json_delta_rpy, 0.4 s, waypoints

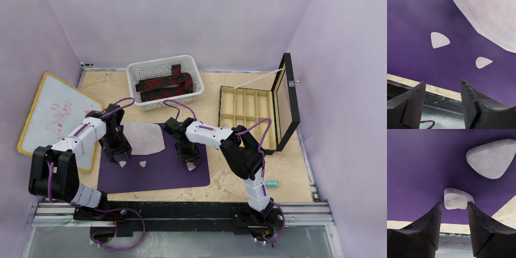R 209 -34 23, 0 -4 -100, 35 -94 4, 34. L 202 246 76, -1 0 -100, 57 -82 -1, 44. Camera -158 -18 990, 49 -2 -87, 3 -100 4

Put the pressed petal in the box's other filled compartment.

{"right": {"position": {"x": -0.9, "y": -0.3, "z": -2.3}, "grip": 0.24}, "left": {"position": {"x": 0.0, "y": 0.1, "z": -0.2}, "grip": 0.50}}
